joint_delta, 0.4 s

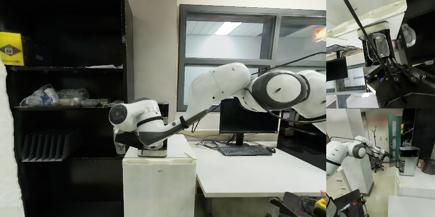R joints 26 49 13 -66 -80 105 122, 791 263 223, 64 -65 -41, 76 63 19, 9. Camera 150 648 443, 75 -65 -14, -66 -76 1

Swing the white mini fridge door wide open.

R481493545507633468630513
